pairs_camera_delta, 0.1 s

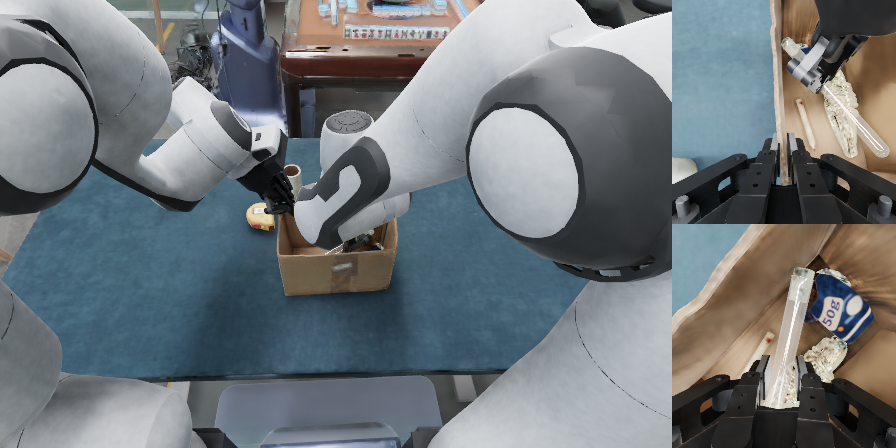R 14 41 849, -1 59 80, 72 57 -41, 21. L -89 -34 838, 53 54 66, -1 78 -63, 6. Camera 779, 2 -62 -78

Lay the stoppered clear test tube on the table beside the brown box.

R: position x=+1 y=-9 z=-12 rotation rx=-0.3 ry=+4.3 rz=+6.1 grip=-21 | L: position x=+0 y=+0 z=+0 rotation rx=+0.1 ry=-0.1 rz=-0.1 grip=-6
